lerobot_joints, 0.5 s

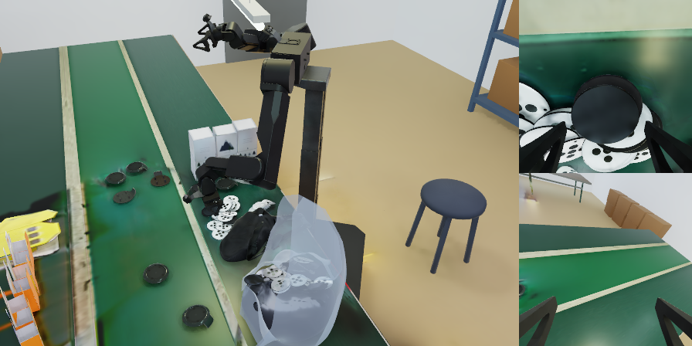R joints -63 46 59 -129 -19 -48 81, 581 -202 530, 96 0 -29, 9 -95 30, 99. L joints -2 -47 -30 96 72 54 -63, 345 356 27, -12 -13 -98, 55 -83 4, 80. Torso joints 20. Base. Camera -201 1735 1205, 20 -80 -56, -97 -25 0
{"right_j1.pos": -63.1, "right_j2.pos": 45.5, "right_j3.pos": 59.3, "right_j4.pos": -129.0, "right_j5.pos": -19.2, "right_j6.pos": -48.4, "right_j7.pos": 80.7, "right_grip.pos": 99, "left_j1.pos": -1.7, "left_j2.pos": -46.6, "left_j3.pos": -30.2, "left_j4.pos": 96.4, "left_j5.pos": 72.3, "left_j6.pos": 53.9, "left_j7.pos": -63.3, "left_grip.pos": 80, "t1.pos": 20.0, "forward.pos": 0.0, "left.pos": 0.0, "turn_left.pos": 0.0}

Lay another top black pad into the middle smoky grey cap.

{"right_j1.pos": -63.1, "right_j2.pos": 45.5, "right_j3.pos": 59.3, "right_j4.pos": -129.0, "right_j5.pos": -19.2, "right_j6.pos": -48.4, "right_j7.pos": 80.7, "right_grip.pos": 99, "left_j1.pos": -1.7, "left_j2.pos": -46.6, "left_j3.pos": -30.3, "left_j4.pos": 96.4, "left_j5.pos": 72.3, "left_j6.pos": 54.0, "left_j7.pos": -63.3, "left_grip.pos": 60, "t1.pos": 20.0, "forward.pos": 0.0, "left.pos": 0.0, "turn_left.pos": 0.0}
